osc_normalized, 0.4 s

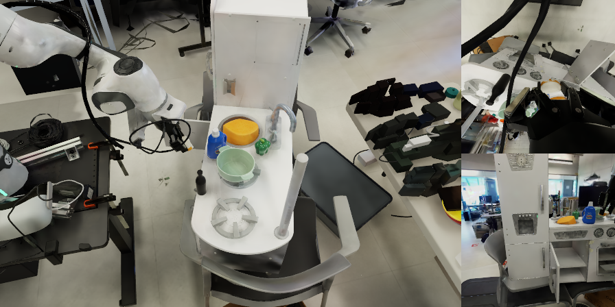R 642 -69 341, 30 4 -95, -11 99 0, 54. Camera 677 -799 1190, 10 61 -78, 99 -16 1

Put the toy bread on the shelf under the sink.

[0.043, 0.126, -0.265, -0.008, -0.080, -0.113, 0.69]
